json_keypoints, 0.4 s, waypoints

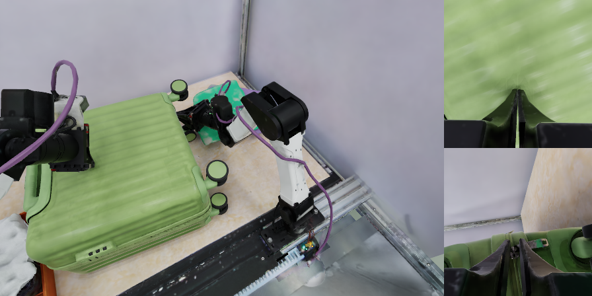R 505 -164 126, 90 41 -17, -16 -5 -99, 12. L 324 126 268, 54 -30 -79, -48 -88 0, 0. Camera -114 3 753, 52 -29 -80, -49 -87 0
{"right": {"points": [397.1, -212.8, 146.5, 507.2, -162.7, 142.0, 502.0, -164.4, 110.3]}, "left": {"points": [259.4, 161.8, 363.3, 318.9, 117.5, 268.4, 328.5, 135.0, 268.4]}}

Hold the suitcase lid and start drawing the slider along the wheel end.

{"right": {"points": [384.2, -203.8, 150.0, 499.9, -170.8, 142.3, 496.0, -171.9, 117.9]}, "left": {"points": [260.3, 161.3, 351.3, 315.2, 119.4, 252.7, 325.0, 136.9, 252.7]}}
